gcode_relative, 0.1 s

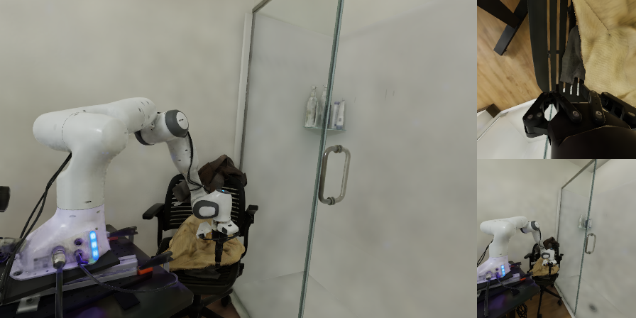R 559 25 -114, -2 -1 -100, 71 70 -2, 58. Camera -196 -744 518, 73 67 -12, 68 -73 7

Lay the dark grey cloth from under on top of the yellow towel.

G91 G1 X-0.3 Y0.0 Z-3.2 A0.0 B0.0 C0.2 S58.2
